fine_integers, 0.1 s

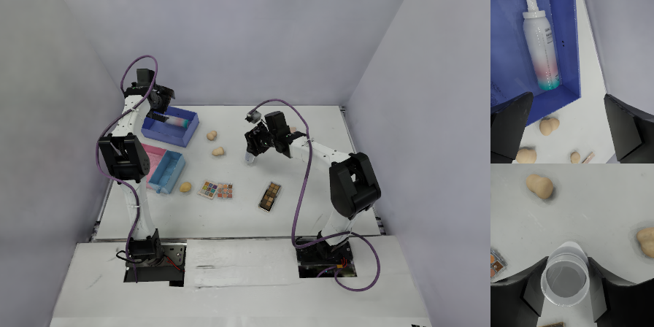R 402 -55 127, 51 59 -62, 72 -69 -6, 44. L 601 313 156, 63 11 -76, 75 -33 57, 86. Camera -125 2 855, 52 -3 -86, -3 -100 2
40162,-5454,12654,-23313,-9613,-10925,4380,60074,31322,15625,21716,15955,8815,8570

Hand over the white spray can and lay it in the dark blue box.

40474,-2357,18100,-20914,-9761,-12925,0,60367,31025,19574,21295,13914,10359,8670
